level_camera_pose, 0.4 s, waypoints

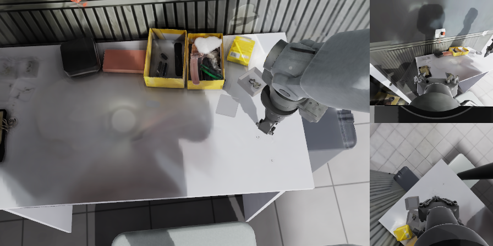R 197 886 326, 1 100 1, -59 1 -80, 3. L -459 715 143, 25 58 77, 96 -2 -29, 89. Camera 915, 0 93 37, 100 0 0
R549722332501600501441501420003 L385679286525558577596498471089

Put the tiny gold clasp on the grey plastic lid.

R537721343500600500439500421000
